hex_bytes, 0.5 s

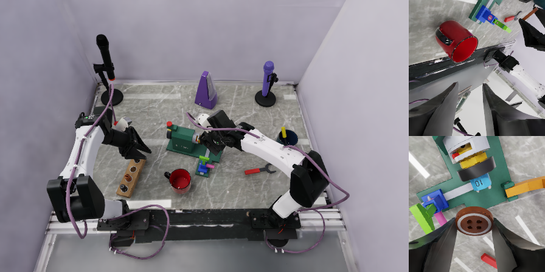R 66 837 450, -38 84 39, 59 -11 80, 47. L -200 775 377, 67 73 12, 64 -65 41, 34. Camera 978, 3 86 51, 100 -3 0

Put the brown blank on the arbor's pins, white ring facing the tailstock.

A5068E7BD93A9AE426FBC815AE08436CB8A1C3C9E8
